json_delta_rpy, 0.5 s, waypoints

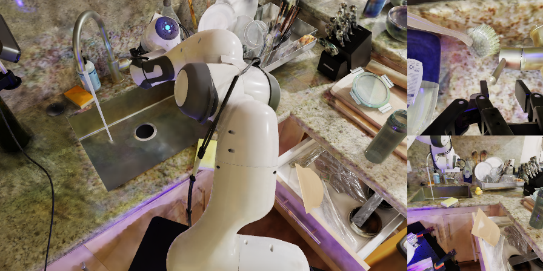R 688 535 302, 47 55 -69, -76 64 0, 38. Camera -158 12 1023, 58 19 -79, 31 -95 0

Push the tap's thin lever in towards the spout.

{"arm": {"position": {"x": -1.9, "y": 36.3, "z": -26.9}, "rotation": {"roll": 0.3, "pitch": -0.1, "yaw": -0.5}}}
